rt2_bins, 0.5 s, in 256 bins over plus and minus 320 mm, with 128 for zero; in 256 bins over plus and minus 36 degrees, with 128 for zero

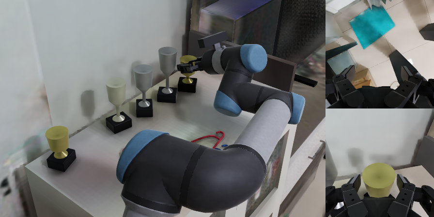R 290 -1095 96, 79 -42 -45, -47 -88 0, 66. L 329 256 9, 0 -1 -100, -66 -75 1, 85. Camera -119 -2 724, 34 -75 -57, -91 -42 0

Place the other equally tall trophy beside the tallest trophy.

0 128 128 128 129 129 128 149 128 128 128 128 128 128 0
